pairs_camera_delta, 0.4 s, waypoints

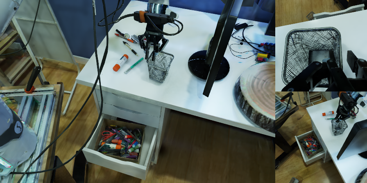R 55 -149 960, -13 95 27, -89 -23 39, 29. Camera 748, 0 -63 -78

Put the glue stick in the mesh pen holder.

position x=-10 y=-55 z=-20 rotation rx=+0.4 ry=-0.5 rz=+0.4 grip=+6
